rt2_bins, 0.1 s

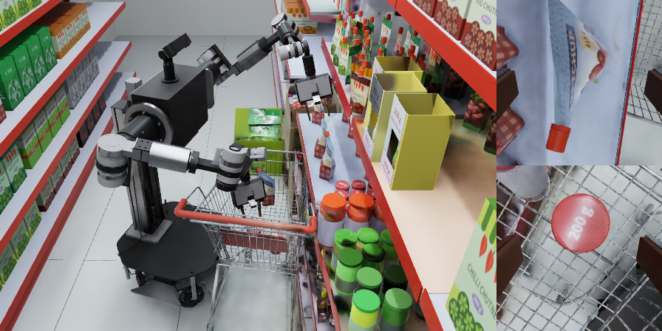R 379 -68 -204, 23 -15 -96, -73 -68 -7, 66. L 580 192 206, 28 -4 -96, -89 -38 -24, 74. Camera 871 -1473 1090, -28 78 -56, 94 34 0

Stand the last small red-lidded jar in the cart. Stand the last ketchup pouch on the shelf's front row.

0 129 124 155 127 127 130 28 114 123 128 128 128 128 0
